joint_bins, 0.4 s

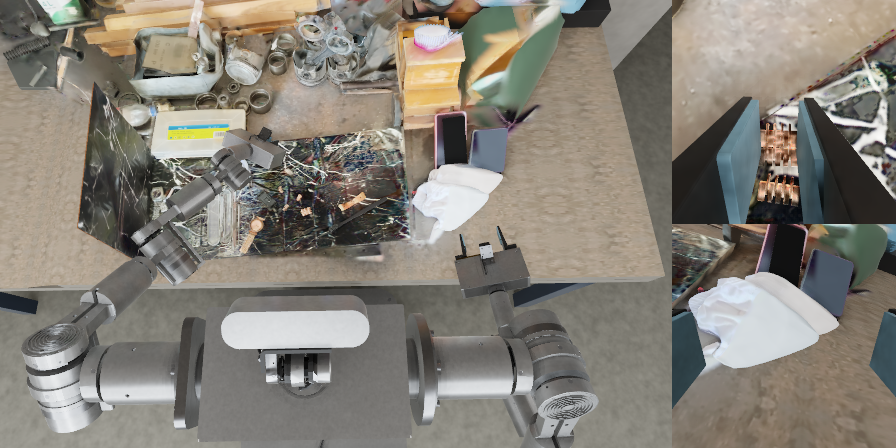R joints 59 -85 72 118 -46 -25 -153, 312 -409 137, 93 1 -37, 13 -95 29, 82. L joints -132 -100 145 -36 -16 33 -19, 649 141 23, 56 -31 -77, -50 -87 -1, 17. Camera -8 -44 1207, 32 0 -95, -2 -100 0

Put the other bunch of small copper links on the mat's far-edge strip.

128 128 128 128 128 128 128 255 128 127 128 131 128 125 129 33
